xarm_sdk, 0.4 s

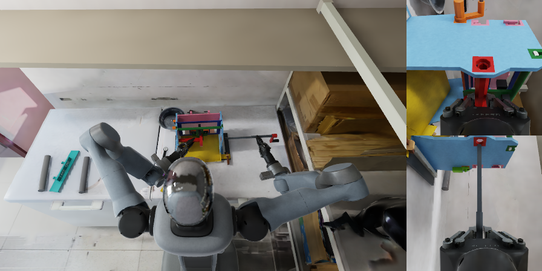R 496 -340 167, 95 31 -1, 0 1 100, 14. L 478 24 168, 74 -67 0, 0 0 100, 22. Camera -174 -43 1177, 56 1 -83, 1 -100 -1
right.set_servo_cartesian([496.1, -340.1, 167.1, 90.3, 0.4, 108.2])
right.set_gripper_position(118)
left.set_servo_cartesian([478.0, 23.7, 167.9, 90.0, 0.3, 47.7])
left.set_gripper_position(181)

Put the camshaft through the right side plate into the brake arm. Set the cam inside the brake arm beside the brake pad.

right.set_servo_cartesian([496.1, -340.0, 167.2, 90.3, 0.4, 108.2])
right.set_gripper_position(0)
left.set_servo_cartesian([479.4, 27.6, 168.0, 90.0, 0.3, 48.1])
left.set_gripper_position(0)
